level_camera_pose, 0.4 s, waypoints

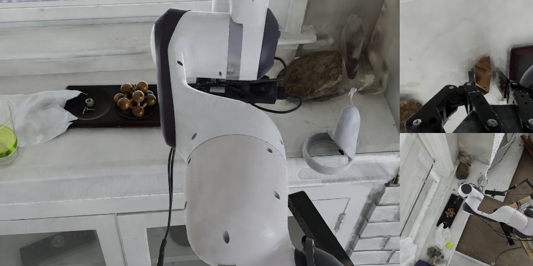R 66 733 709, 1 99 13, -100 -1 9, 33. Camera 748, 0 75 66, 100 -1 0
R516683427501599513400499509033

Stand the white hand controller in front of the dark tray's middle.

R527667421505599513406500535046
